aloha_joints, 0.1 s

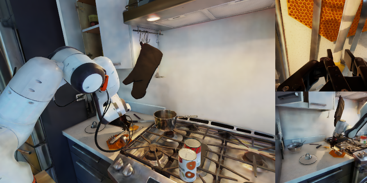R joints -40 41 45 -118 -76 158 52, 634 89 54, 36 5 -93, -15 99 -1, 27. Camera -9 -575 573, 75 61 -25, 61 -79 -9
[-0.706, 0.724, 0.783, -2.067, -1.329, 2.760, 0.911, 0.31]

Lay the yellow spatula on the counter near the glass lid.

[-0.672, 0.781, 0.754, -2.013, -1.356, 2.768, 0.922, 0.32]
